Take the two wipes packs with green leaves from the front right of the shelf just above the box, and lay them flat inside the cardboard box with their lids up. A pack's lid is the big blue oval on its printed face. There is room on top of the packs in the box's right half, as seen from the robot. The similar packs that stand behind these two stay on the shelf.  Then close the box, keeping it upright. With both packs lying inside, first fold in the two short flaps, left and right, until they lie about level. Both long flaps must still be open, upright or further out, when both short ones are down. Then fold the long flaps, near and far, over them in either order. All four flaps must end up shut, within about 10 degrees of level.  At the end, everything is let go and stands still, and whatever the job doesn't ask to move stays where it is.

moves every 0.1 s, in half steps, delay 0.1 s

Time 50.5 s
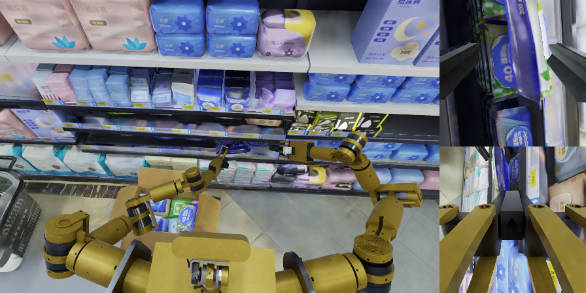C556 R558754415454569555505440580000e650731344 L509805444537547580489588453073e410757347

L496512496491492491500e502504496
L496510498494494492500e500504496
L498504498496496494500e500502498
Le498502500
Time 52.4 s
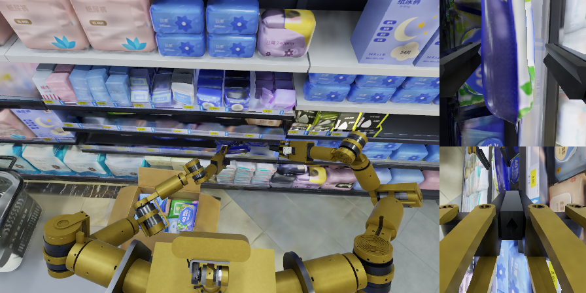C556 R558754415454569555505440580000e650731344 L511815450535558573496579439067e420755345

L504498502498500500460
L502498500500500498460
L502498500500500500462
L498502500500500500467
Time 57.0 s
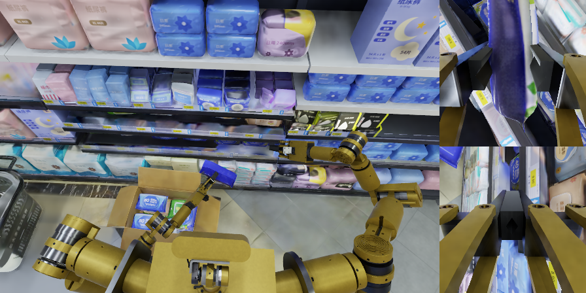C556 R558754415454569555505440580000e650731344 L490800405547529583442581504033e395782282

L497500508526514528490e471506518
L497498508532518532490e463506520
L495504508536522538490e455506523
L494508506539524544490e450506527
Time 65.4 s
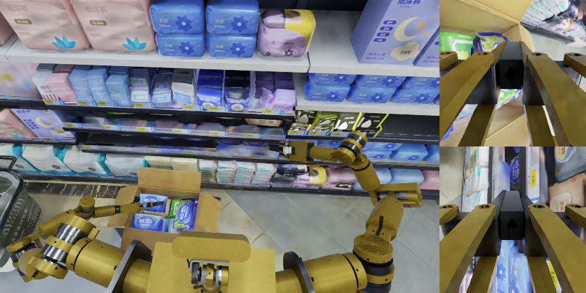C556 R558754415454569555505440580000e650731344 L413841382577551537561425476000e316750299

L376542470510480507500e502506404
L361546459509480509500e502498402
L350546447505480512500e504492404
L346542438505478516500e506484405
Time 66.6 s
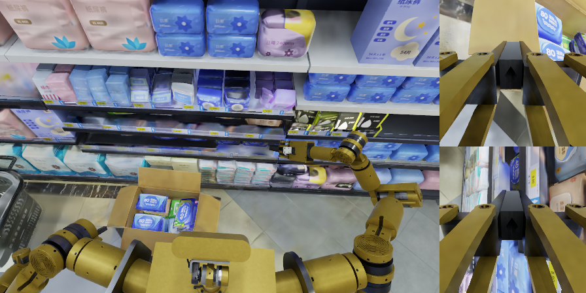C556 R558754415454569555505440580000e650731344 L340854352545561565585449489000e318742257

L498502496
hold
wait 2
L504506500e498504506
L512524499498500496500e499516520
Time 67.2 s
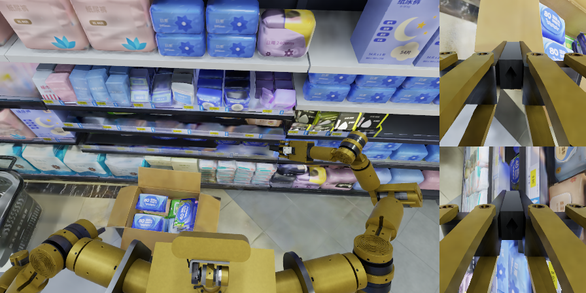C556 R558754415454569555505440580000e650731344 L339854351544561566586450490000e319742257

L520548499498500494500e502532538
L520560507500500496500e505544552
L515566511e508546560
L505562516e508546564
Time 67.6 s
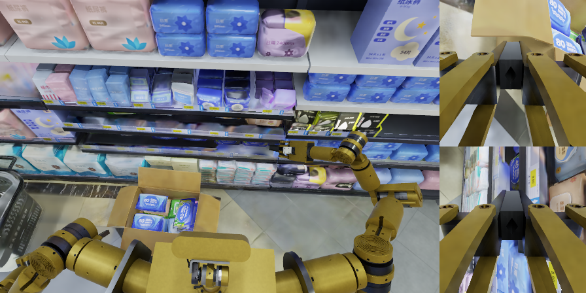C556 R558754415454569555505440580000e650731344 L343866350545561565585447491000e319748264

L495552520500500502500e510540560
L489538523502500506500e507528550
L491522519e504516532
L496510506e503508514
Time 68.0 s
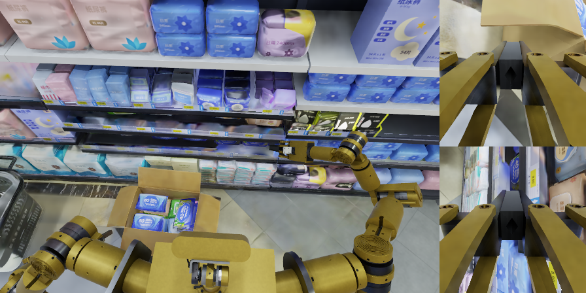C556 R558754415454569555505440580000e650731344 L341874354544562566586449490000e321754273

hold
hold
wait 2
R490506499498498502500e494506502
R464522496494494506500e484524501
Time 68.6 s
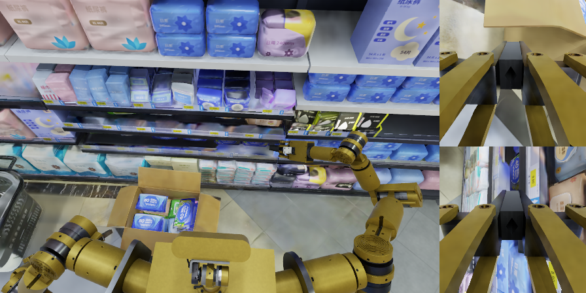C556 R558754416454569555505440580000e649732344 L341875354544562566586449490000e321755275

R432548494491490513500e470548496
R401572488485486521500e455574487
R380596479482484529500e444596473
R370618474478488533500e433612454
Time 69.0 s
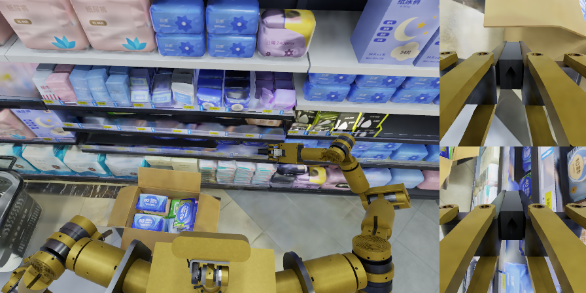C556 R539766415439565545505447584000e641745340 L341875354544562566586449490000e321755275

R372642466474494534500e424620437
R375662456472500536500e418622413
R388684445470506534500e415618389
R405706428468514528500e414606371
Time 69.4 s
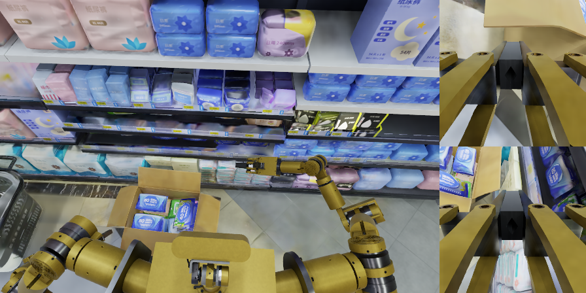C556 R514797409423554535515463592000e626767324 L341875354544562566586449490000e321755275

R424718409467520522500e417588357
R441724384467524514500e420568351
R457722362466524506500e424548350
R470706348468522500500e429528360
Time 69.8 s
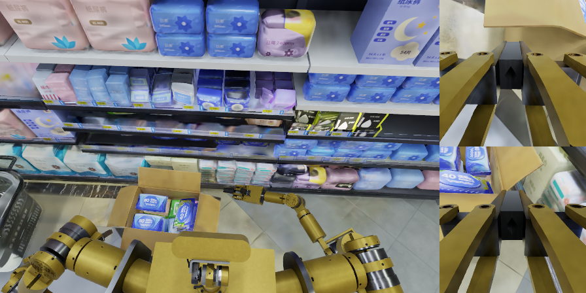C556 R503841389424553537533484593000e610782297 L341875354544562566586449490000e321755275

R480682345470520496500e440514376
R485646353474516496500e451502397
R490604380482512495500e463496424
R493560424488506497500e479496455
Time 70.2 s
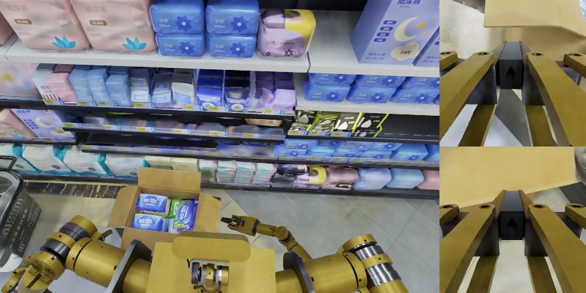C556 R501872362430562536544498590000e600785277 L341875354544562566586449490000e321755275

R496522468494502498500e491498483
R500502494
R500498500
hold
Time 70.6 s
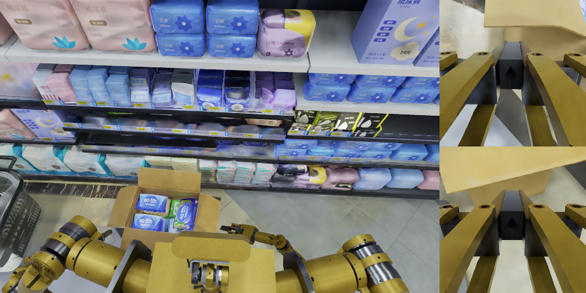C556 R500875358431563535545500589000e598784273 L341875354544562566586449490000e321755275

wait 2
R492508502 L504508508
R482516507 L511514517
R479516509 L513516521
R479514513 L513516521
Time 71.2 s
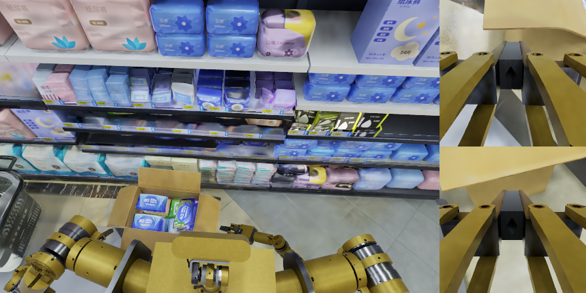C556 R498878359431564535545499589000e595784275 L342877356544562565586450490000e322757276

R485508509 L511510515e516518497
R483506509 L511510515e518520497
R481510509 L511512523
R477510511 L513516523
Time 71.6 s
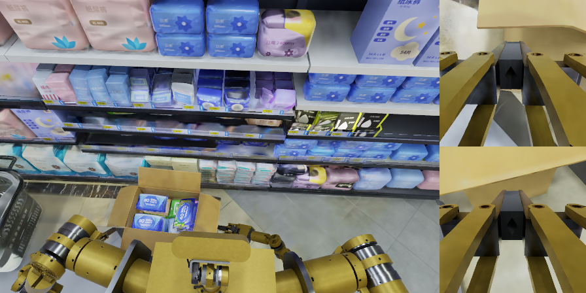C556 R495880360431564535545499589000e592784278 L344879359544562565586450490000e325760278

R477508511500500502500 L513518521
R485504509 L509512515
R490476505 L507490518
R492452502 L505472520
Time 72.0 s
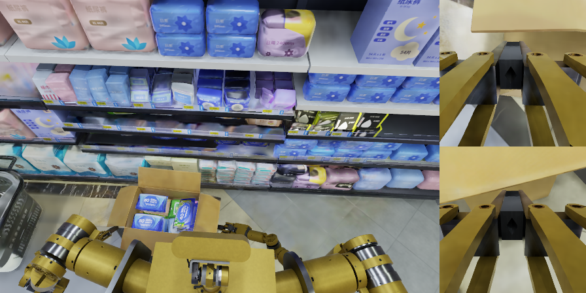C556 R491880362431563535545501589000e588783280 L346882363544562566586450490000e326762281

R496444502 L501456508
R496442502 L492446499
R492440502 L490442493
R490440503 L488442493
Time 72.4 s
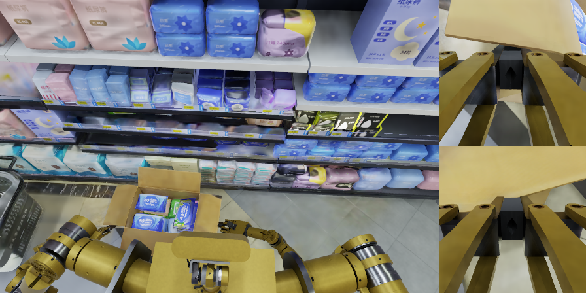C556 R490867363431563535545500589000e592784277 L347871365544561566586449490000e321754274

R488444501 L490442495e476454463
R484444503 L490442495e478456465
R476446504 L500442498
R470446504 L510444493
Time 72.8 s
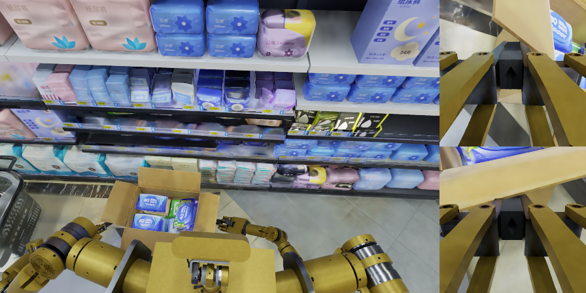C556 R487857363431563535545500589000e589783274 L346859365544561565586449490000e316745268

R470460504 L517460491
R472476502e486498507 L518474493
R472484500e491498509 L520480495
R474484502 L520480495e501486480
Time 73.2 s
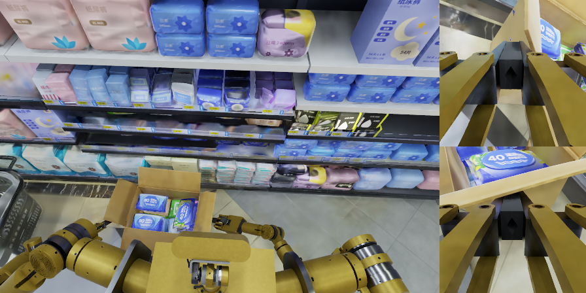C556 R482852363431563535545500589000e585782273 L349853364544561565586450490000e313739265

R484488503 L512486495e503494484
R482490501500502500500 L516488497
R476492500 L522488499
R468488500498502500500e491498513 L526486498
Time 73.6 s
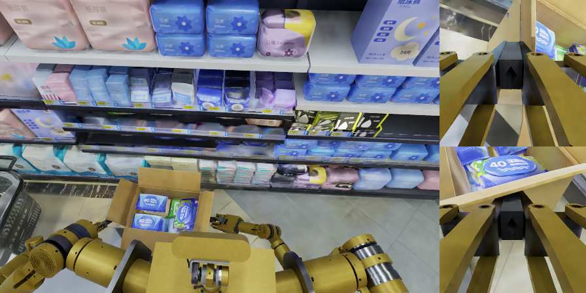C556 R478849363432563536546500589000e582781274 L352849365544562566586450489000e313736263

R470490500e495498516 L526486496498502500500
R482492503 L516492497
R482494501500502500500 L518494499
R476492500 L524496500e504498494
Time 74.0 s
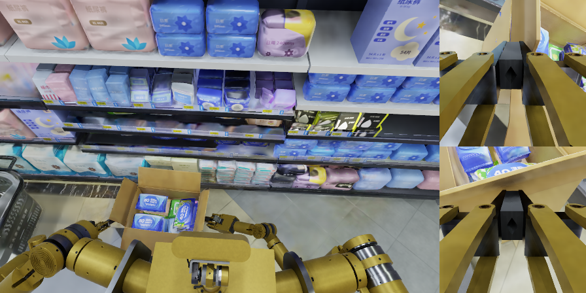C556 R473848363432564536547500588000e580781276 L357847364544562565586450489000e312734262

R470490498e491496513 L530494500500500502500
R470490500500502500500e495498518 L528492502
R482492501 L522496497
R480494499 L520498499
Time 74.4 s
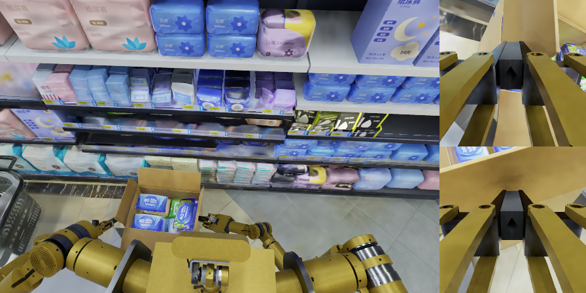C556 R468847363433564537548501587000e577780277 L361846365543563565587451489000e312734262

R474498500500502498500 L524500502498500500500
R470496500e487494517 L530500502
R468492498e493498522 L532500502498502502500
R482496503 L520500501
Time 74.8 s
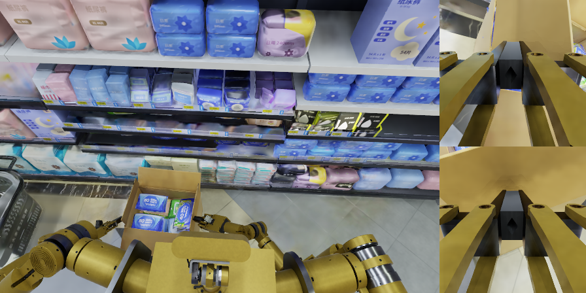C556 R463846362434565537549500587000e574779278 L367847364543564564587452490000e311734263

R482500501500502500500 L520500501
R476506500 L524504502
R470506496498502500500e489494523 L530506504
R470506498e492494527 L530506504500502500500
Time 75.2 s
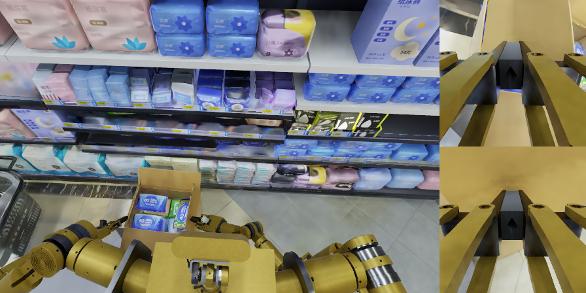C556 R458847362434565538551502586000e571777280 L371848365543564564587452490000e311735265

R482502503502500498500 L520502503
R484506501 L518506503
R476508498e491494521 L522512503498500502500
R474512498500502498500e490494525 L528514504
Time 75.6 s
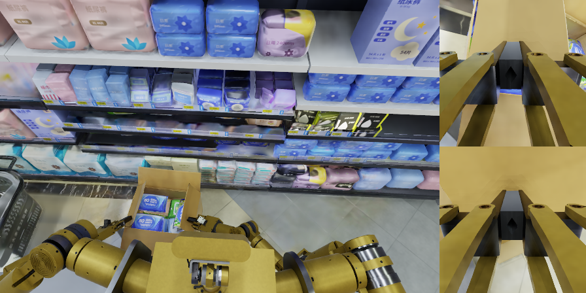C556 R454849362435566538552501585000e569776283 L375849365542565563588453490000e312737267

R476512502 L528512504
R482506499 L518506503
R484510499 L514510503
R484516499500502500500 L516520501
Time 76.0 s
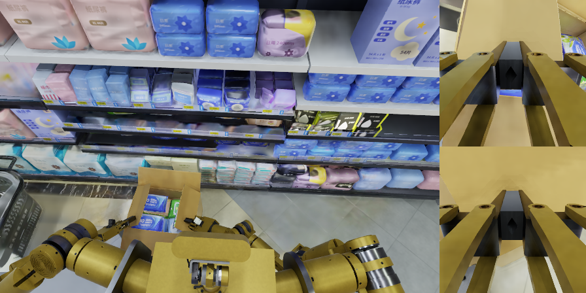C556 R451852362436566539552500585000e567775287 L379851366543565563588453489000e312739269

R482518499 L518522503
R480520497e490490531 L518522503500500502500
R486512499498502500500e498494532 L512514501
R490512505 L514514501
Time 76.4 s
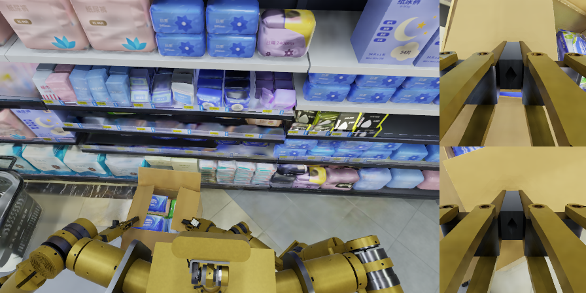C556 R447855361436566540554501584000e564773290 L382855366542566563588454489000e315744270

R488520503 L514522501
R488522501500500498500 L514524501
R488516501 L512520501
R488512501 L512516501
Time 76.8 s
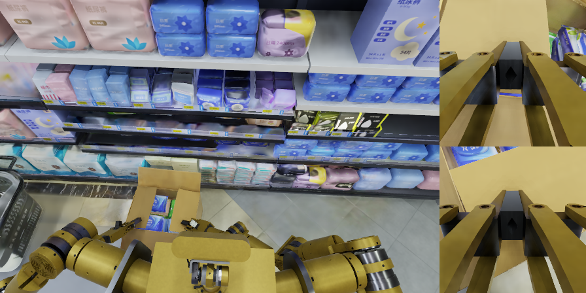C556 R445860361437567540554500584000e562771294 L384860366542566563588454490000e317747270

R494508500 L508508501
hold
R508462494 L493464490
R519426487 L487428481
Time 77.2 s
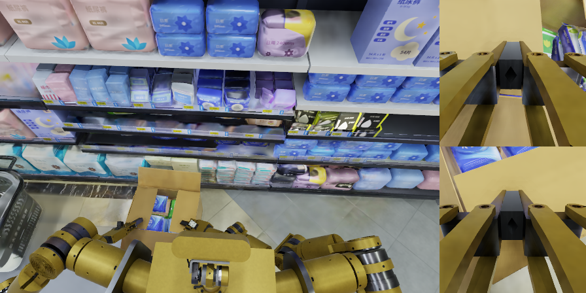C556 R445859362437567540554500584000e561770294 L386860366542566563588454490000e318747269

R540414471e556538440 L471416456
R558416462e569538448 L460412440
R539454478 L471452456
R512490493 L489492481
